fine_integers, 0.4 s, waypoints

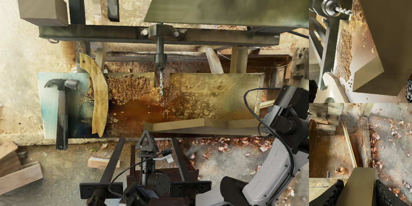R 405 -492 180, -24 -71 -66, -96 5 29, 36. L 321 -14 79, 83 -3 -55, -55 -22 -81, 94. Camera 579 -21 708, -19 -3 -98, 0 -100 3
40454,-49238,17999,17078,-15899,4382,3572,32097,-1410,7949,-18311,14845,-10046,9351

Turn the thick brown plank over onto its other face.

40991,-48685,17628,17218,-15943,4457,2452,31412,-1351,6568,-18328,15369,-9488,9400
